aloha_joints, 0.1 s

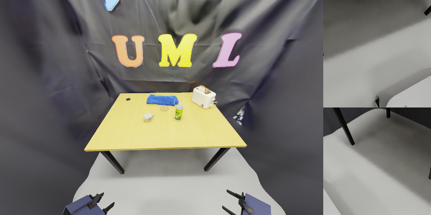R joints -56 14 39 -114 46 -14 2, 421 -346 -29, 57 65 -50, 70 -71 -13, 82. L joints 67 78 -64 -119 -6 55 -4, 418 293 -33, 50 -37 -78, -43 -89 15, 82. Base. Camera 359 -1 650, 78 0 -63, 0 -100 0
[1.178, 1.359, -1.122, -2.084, -0.111, 0.959, -0.068, 1.00, -0.971, 0.248, 0.687, -1.981, 0.809, -0.248, 0.039, 1.00, 0.000, 0.000, 0.000]

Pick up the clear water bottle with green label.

[1.115, 1.361, -1.084, -2.123, -0.122, 0.993, -0.056, 1.00, -0.830, 0.241, 0.602, -1.982, 0.616, -0.327, 0.206, 1.00, 0.000, 0.000, 0.000]
